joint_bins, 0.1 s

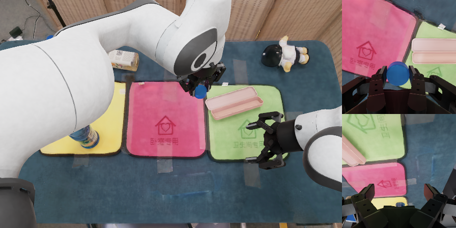R joints -118 37 104 -151 -4 136 43, 412 -225 188, 3 54 -84, -100 5 0, 85. L joints 3 30 -37 -97 13 118 -106, 563 -80 201, -10 -7 -99, 41 -91 3, 37. Camera 235 -11 836, 36 2 -93, 7 -100 1

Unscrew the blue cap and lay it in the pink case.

121 128 130 130 123 123 127 255 123 135 130 136 129 127 127 1
